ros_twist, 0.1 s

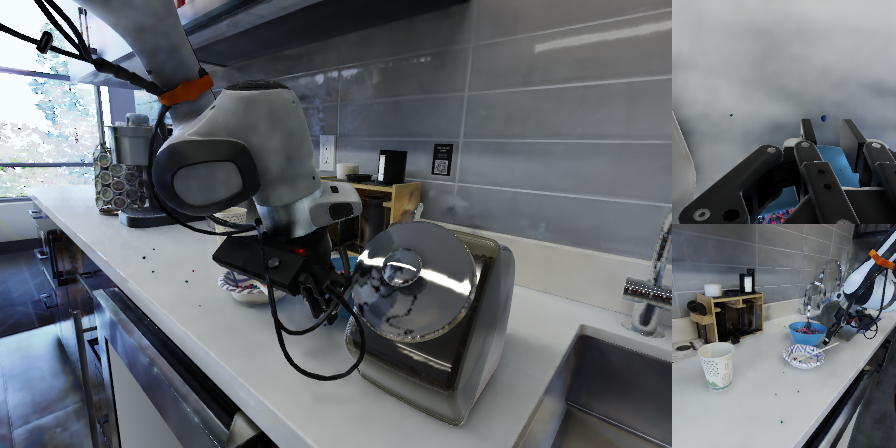R 424 -197 25, 37 -6 -93, 17 99 0, 26. Camera -6 -442 280, 86 46 -22, 48 -88 3

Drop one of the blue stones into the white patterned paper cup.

twist: {linear: {x: 0.000, y: 0.000, z: 0.000}, angular: {x: 0.00, y: 0.00, z: 0.00}}
gripper: {position: 0.027}
